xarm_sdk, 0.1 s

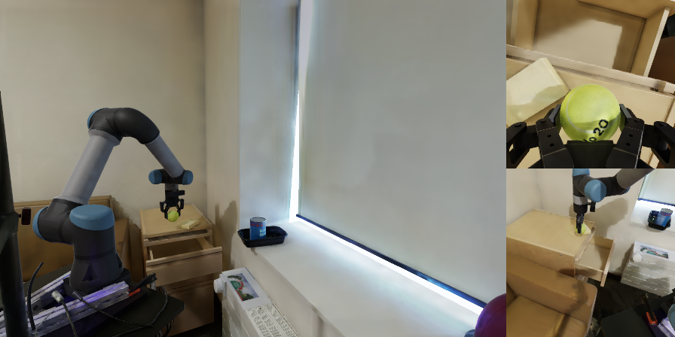R 584 247 71, -1 0 -100, -92 40 1, 61. Camera -458 -813 531, 88 45 -13, 46 -89 1
arm.set_servo_cartesian([584.5, 246.7, 70.7, 179.6, -0.4, -113.7])
arm.set_gripper_position(608)

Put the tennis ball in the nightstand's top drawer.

arm.set_servo_cartesian([541.5, 187.9, 123.6, 180.1, -0.3, -117.7])
arm.set_gripper_position(214)
